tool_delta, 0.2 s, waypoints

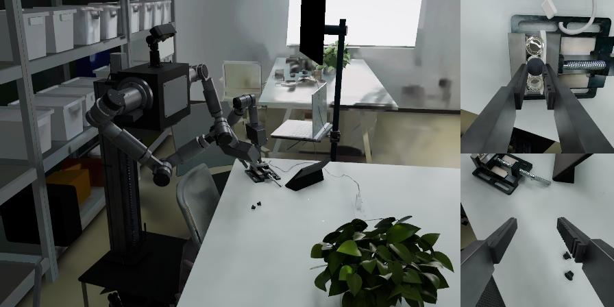R 87 721 1803, 40 77 49, 77 1 -64, 44. L 144 801 2104, 14 99 -1, 31 -5 -95, 16. Camera 870, 0 34 94, 100 0 0

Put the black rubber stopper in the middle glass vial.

R500500500500500500499 L500500501500500500515
